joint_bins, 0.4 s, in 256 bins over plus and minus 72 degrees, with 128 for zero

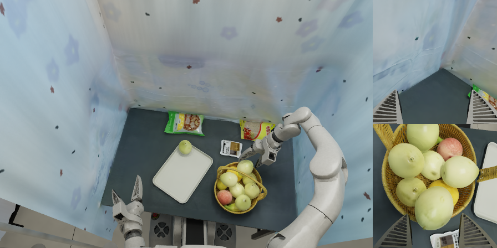R joints 37 -42 -143 -59 -14 71 19, 477 -255 134, -14 33 -94, 21 93 29, 86. L joints 155 -11 6 -164 -18 6 13, 306 318 236, 88 31 -37, 44 -83 34, 119. Camera -4 53 1374, 48 1 -87, 4 -100 1

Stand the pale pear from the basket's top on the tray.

127 125 127 118 127 119 128 181 128 128 128 128 128 128 128 253
